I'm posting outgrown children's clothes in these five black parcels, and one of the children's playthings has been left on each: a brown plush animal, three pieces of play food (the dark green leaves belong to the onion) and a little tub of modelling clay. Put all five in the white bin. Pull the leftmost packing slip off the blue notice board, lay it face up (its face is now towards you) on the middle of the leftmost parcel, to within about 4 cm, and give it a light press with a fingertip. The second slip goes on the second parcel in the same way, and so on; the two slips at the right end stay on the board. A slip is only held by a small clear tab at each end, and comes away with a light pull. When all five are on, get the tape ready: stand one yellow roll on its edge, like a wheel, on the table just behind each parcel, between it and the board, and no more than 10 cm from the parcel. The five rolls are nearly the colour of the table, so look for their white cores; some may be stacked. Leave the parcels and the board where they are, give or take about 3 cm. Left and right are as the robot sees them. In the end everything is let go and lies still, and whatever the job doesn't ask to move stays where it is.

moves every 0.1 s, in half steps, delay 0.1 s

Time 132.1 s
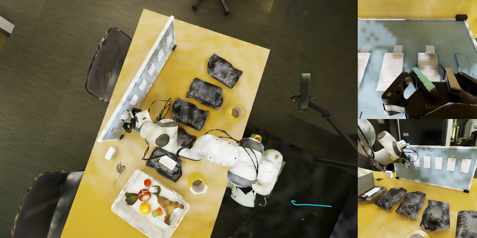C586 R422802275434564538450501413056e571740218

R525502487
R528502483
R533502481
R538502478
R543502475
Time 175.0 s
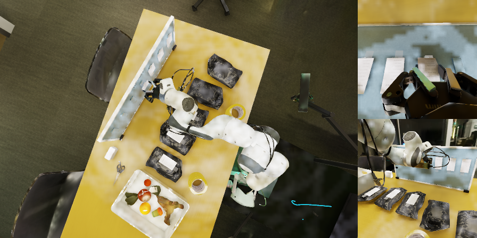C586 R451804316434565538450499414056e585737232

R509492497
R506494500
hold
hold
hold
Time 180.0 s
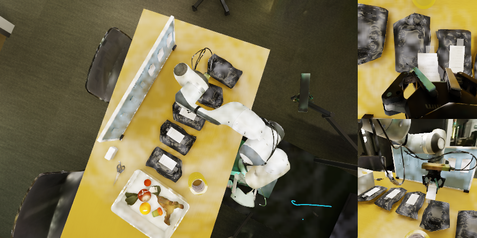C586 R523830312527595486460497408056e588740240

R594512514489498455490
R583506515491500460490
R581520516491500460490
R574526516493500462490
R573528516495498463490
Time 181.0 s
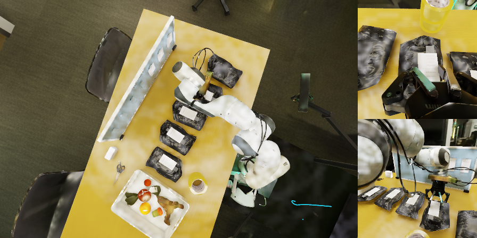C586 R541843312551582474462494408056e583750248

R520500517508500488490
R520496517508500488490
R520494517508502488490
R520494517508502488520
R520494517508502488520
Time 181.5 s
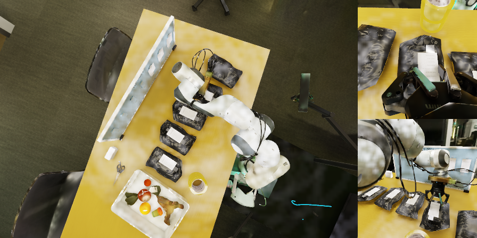C586 R541844311552581474462494408056e582750248

R520494517508502488520
R516494515507502490513
R510494509506502494505
R503492503504502495500
R501490498
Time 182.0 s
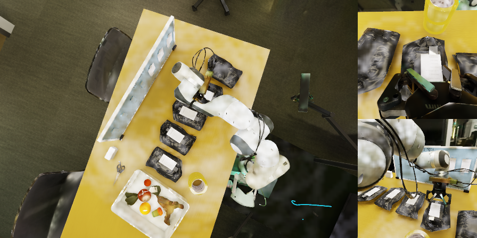C586 R544844314555580477462499408076e582751248

R499492498
R499496498
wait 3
R502488499
R502474499
R500474500499500502460
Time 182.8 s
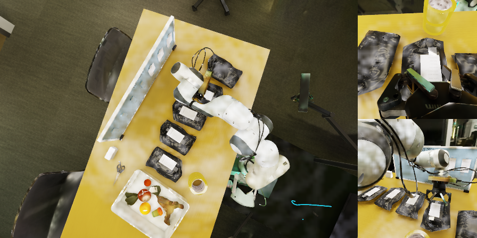C586 R543842314556579476461500408076e581751248

R500478500499500502460
R501486498499500502460
R501490496499498502460
R502492494499498502460
R502492494499498502460
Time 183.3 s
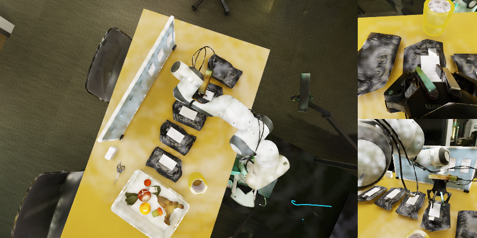C586 R543841314556579476461501408036e581751248

R502492494499498502464
R502494494499498502473
R502496494498498501482
R502498492498498501492
R502502494
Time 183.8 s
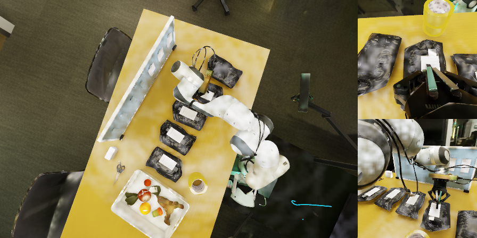C586 R543839314556580477461501408000e582750247

R502502494
R501502496
hold
hold
hold
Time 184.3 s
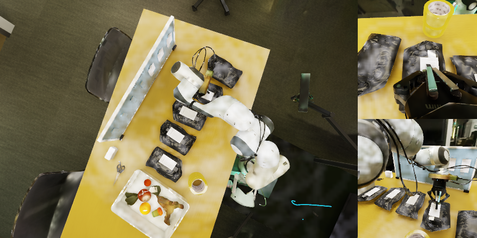C586 R544839313556579477462500408001e582750247

R498502501
R498502501
R498502501
R498502501
R498502501
R497502503
R497502503
R497502503
R497502503
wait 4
R499506498
R499512496
R501514496
R502518494
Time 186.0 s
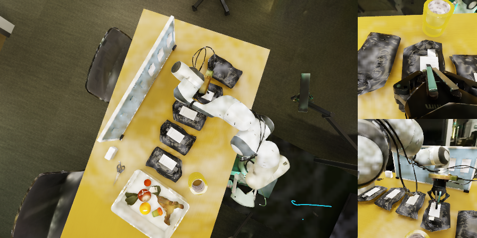C586 R543840314555580477462499408001e582750247

R502520494
R501522496
R503522497
R502522499
R502522499
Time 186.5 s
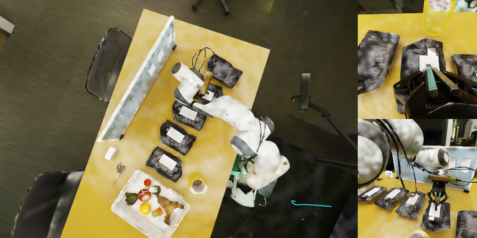C586 R543842313555580477462499407001e582750247

R501522498
R501522498
R501524498
R501528498
R501532498
R501534498
R501538498
R500500500500500500500
hold
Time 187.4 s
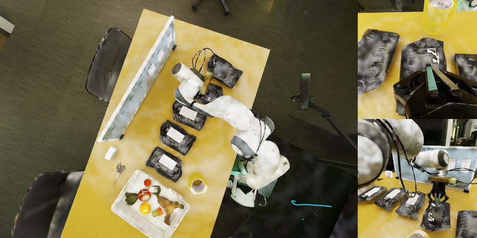C586 R544843313555580477462499407001e582749247

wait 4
R500490500
R500478500
R500446500500500500540
R501414498500500500540
R503422497499500498540
R504440495499500498540
R504468493497500497540
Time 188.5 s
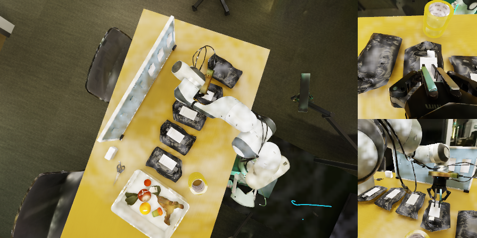C586 R543834314554582479463500407029e583747246

R505486491495502496540
R507494492495502494540
R506494494495502494540
R503494497497502497533
R500496500499500498524
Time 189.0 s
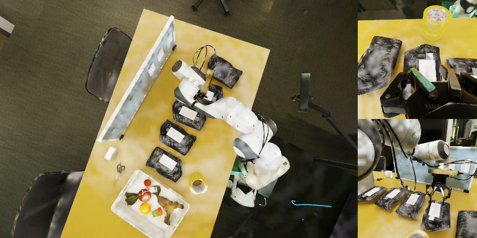C586 R544832313555580477463499407072e584747245

R497500503500500500516
R497502503500500500507
R498504501
R498502501
hold
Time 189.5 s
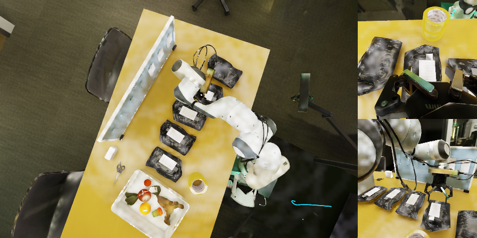C586 R544832313555580477462499407088e583747245

hold
hold
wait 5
R475490507508502515500
R449480516514502529500
R426472523523502542500
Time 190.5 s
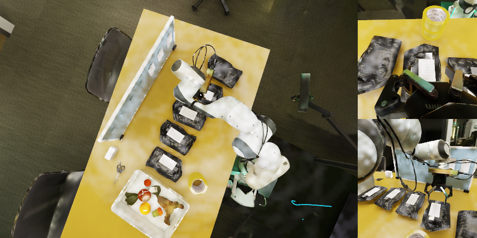C586 R541832314551583477462498407088e584746245

R419462526527504548500
R420460524529506551500
R423462518529506551500
R424466515527508550500
R426470511527508550500
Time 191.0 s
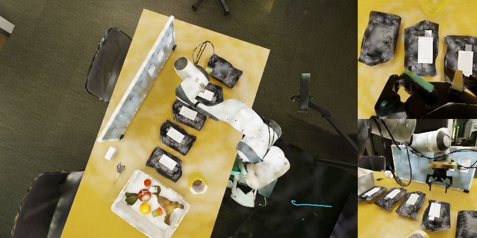C586 R523825321523597491462500407088e588741240

R426470509527510550500
R428470509527510550500
R431470508527510550500
R431468508527510550500
R431468508527510550500
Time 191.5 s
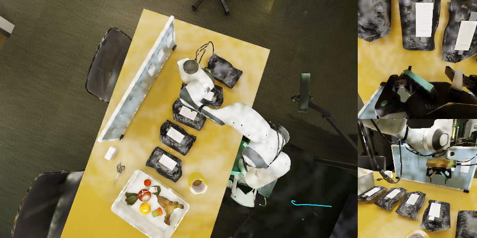C586 R505819326490599506459501409088e592735235

R433468507527508550500
R433468507527508550500
R435466507527506548500
R437466508527504548500
R436466510527504548500
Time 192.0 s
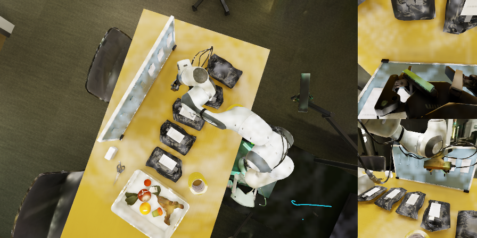C586 R488812330460589522454501411088e594733232

R436464510527504548500
R436466512527504548500
R433466515527504548500
R431470521527504548500
R455484518519504533500
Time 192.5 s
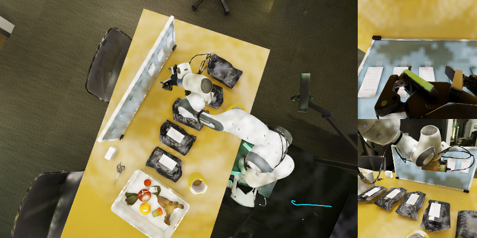C586 R473804333435567535452500412088e594734234

R460490521517504526500
R461488524515504519500
R457482525513502519500
R465484519510502514500
R469488520507500511500
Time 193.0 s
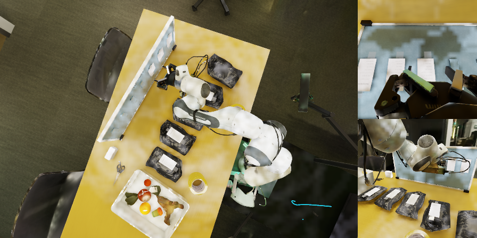C586 R466803336428557540451499413088e592738239

R473490521506502506500
R473490519506500506500
R477492514507500504500
R479494513505500504500
R481496513506500502500
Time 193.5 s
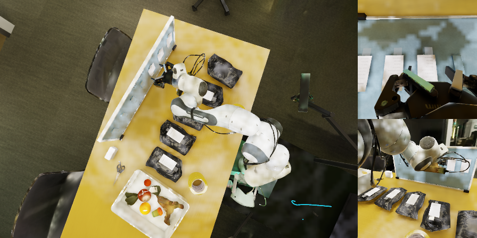C586 R462803338427555540451498413088e589741242

R481496513506500500500
R479496513
R480496511
R486496506
R491498503
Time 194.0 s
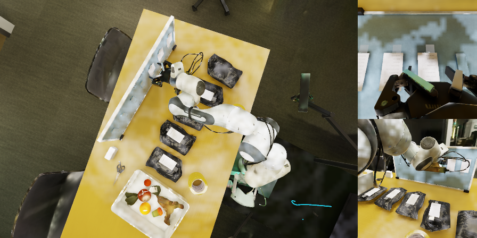C586 R459802340427554542450500413088e587743243

R497500503
hold
hold
hold
hold
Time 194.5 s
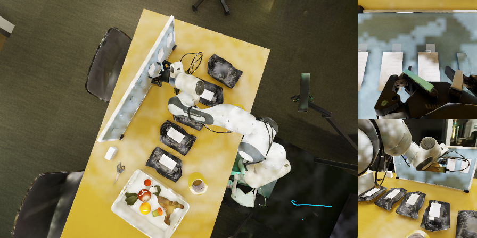C586 R459802340427554542451500413088e586743243

hold
R500500500499502502460
R500500500499502502460
R500498500499502502460
R500498500500502500460
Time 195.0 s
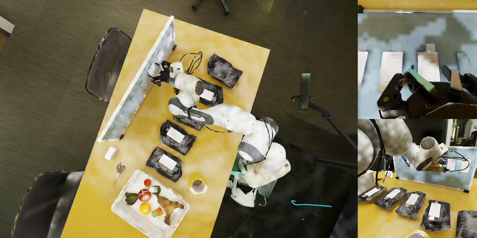C586 R458802340427554542450500413067e586743243

R500498500500500500460
R500498500500500500460
R500498500500500500460
R500498500500500500460
R500498500500500500460
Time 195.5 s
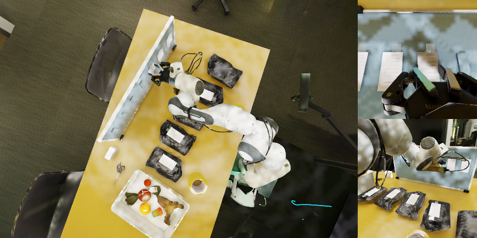C586 R458802340427554542450500413056e587743243

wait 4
R507498496
R516498490
R521498487
R527498485
R531500482
R534500479
R535502475
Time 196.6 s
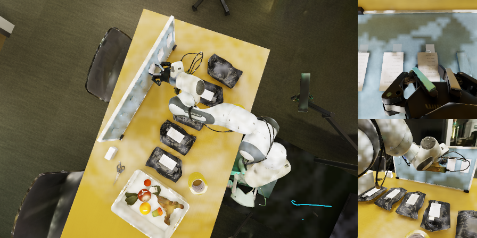C586 R460802340426554542450498413056e588743243

R535500475
R532502476
R527502479
R524502482
R519502485
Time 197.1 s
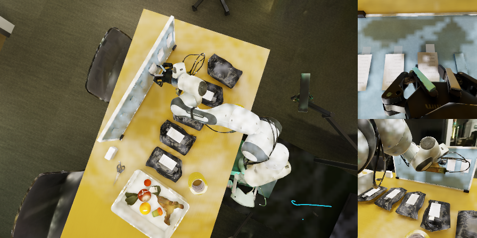C586 R462802339426554541450498413056e590741243

R519500485
R519500487
R516500488
R513500491
R508500494
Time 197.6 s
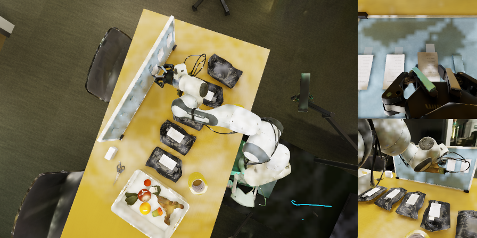C586 R464802337427554542450500413056e591740242

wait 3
R497500503
R497500503
R497500503
R497498503
R497498503
R497500503
R497498503
R497498503
R495498503
R495498503
R495500503
R495500503
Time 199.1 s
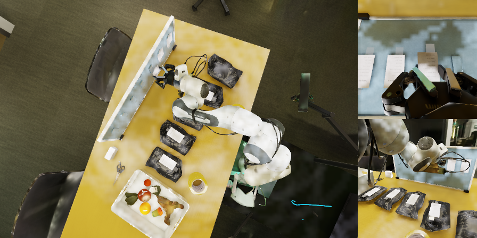C586 R465802337427554542450500413056e592739241

R496502501
R496502501
R496504501
R496504501
R526512504495500490490
R554520508489500480490
R572524510485500474490
R592520507482502469490
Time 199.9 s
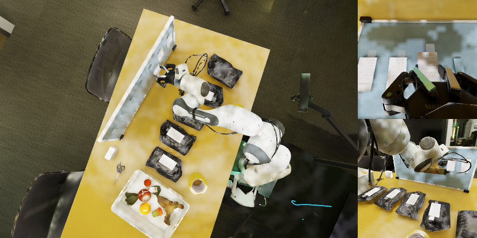C586 R468806339430559540451500413056e592739241

R601516504479502466490
R599514497481502467490
R604518496479504464490
R608522495480504463490
R602524495479504464490
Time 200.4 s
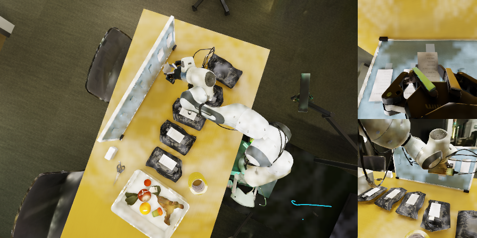C586 R484810342442575532451499413056e595735237

R603524498479504464490
R606524501479506464490
R602522502481506465490
R606522503482506463490
R608522504480506463490
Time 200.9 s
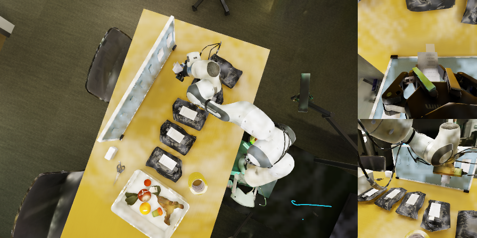C586 R500815343457588523450498413056e597734237

R602520502481506465490
R605520507482506463490
R606524509482506463490
R599524511481506465490
R600528516482506463490
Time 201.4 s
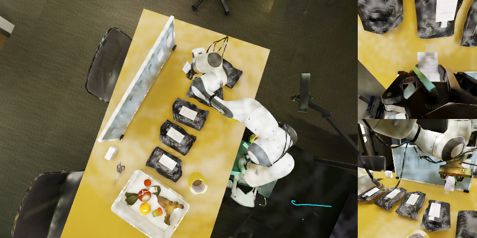C586 R516819344475596512450498413056e598735238

R603530519480506463490
R599528520482506463490
R600528522482508463490
R604528521482508463490
R598524521484508464490
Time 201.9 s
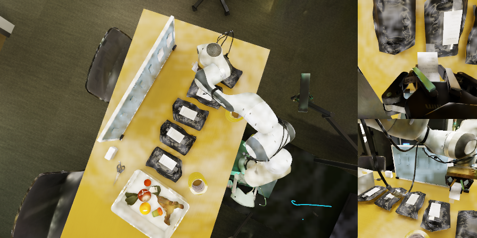C586 R533824346494600500450497414056e597739244

R600524522484508464490
R602524521483506461490
R599522520484506464490
R600522522484506462490
R602522523483504461490
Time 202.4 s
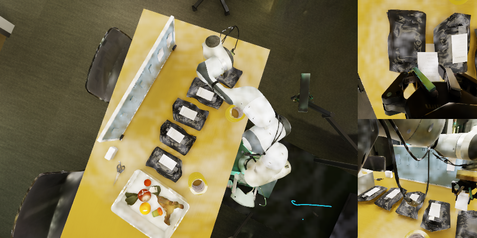C586 R549830348513598489447497415056e595746251

R598518521484502464490
R594530522484502464490
R586538520487500467490
R578540519488500469490
R562530515491500474490
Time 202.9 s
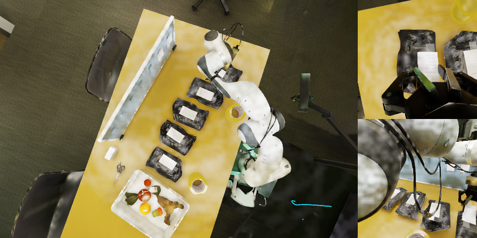C586 R563837350530593478446498416056e593754258

R546526512493500481490
R533522510498500485490
R527518508500500487490
R525514506501500490490
R523506507501500490490
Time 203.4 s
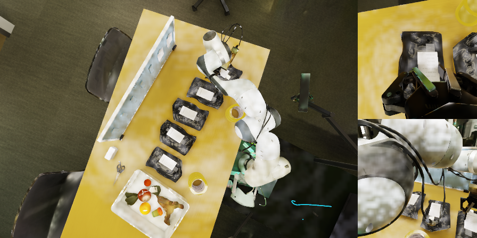C586 R566844350534591475446497416056e592760261

R525500508503500490490
R524496509503500490490
R524496509503500490520
R524496509503500490520
R524496509503500490520
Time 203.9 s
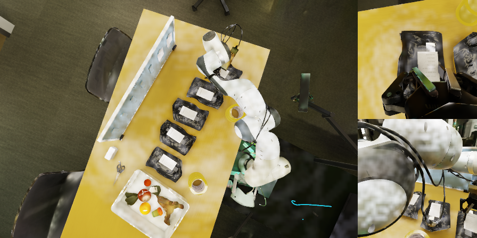C586 R567844351534591475446497416062e592760261

R519496506502500492513
R511496503501502496505
R504496499
R501496498
R499498498
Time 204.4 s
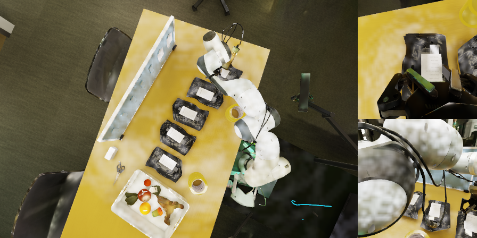C586 R569844352537590476446500416076e592760261

R499498496
R499498496
hold
hold
R499486498
R498472499
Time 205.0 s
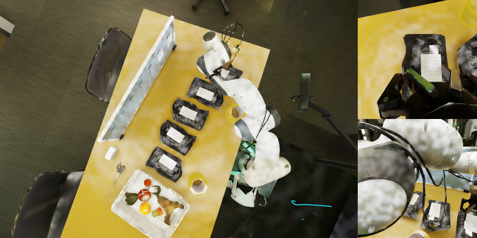C586 R569843351537590476446500416076e592760261

R498474499500500500460
R498480499500500500460
R501490498500498500460
R501496498500498500460
R502498499500498500460
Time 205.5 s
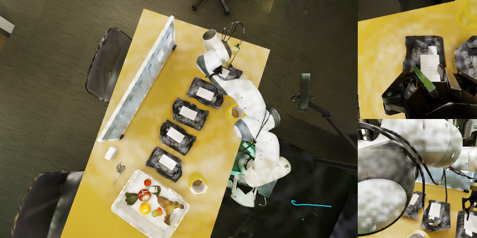C586 R569840352537590476445500416046e591760261

R502498499500498500460
R502498499500498500464
R501498498500498500473
R501498498500498500482
R501498498499498502492
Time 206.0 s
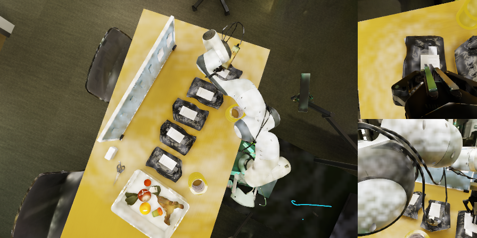C586 R569840352538590476446501416001e591760261

hold
hold
hold
hold
hold
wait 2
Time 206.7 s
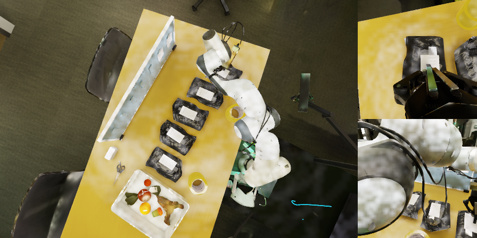C586 R569840351538590476446500416001e591760261

hold
hold
hold
R499502502
R497502503
